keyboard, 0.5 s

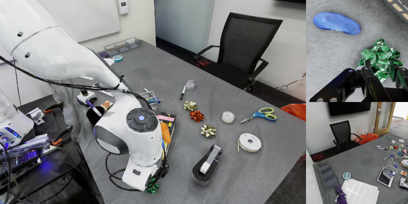R -39 603 240, 0 100 0, 95 0 33, 32. Camera 616, -4 66 75, 100 5 0

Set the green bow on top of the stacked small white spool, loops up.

> a9 r82 w23 q7 x32
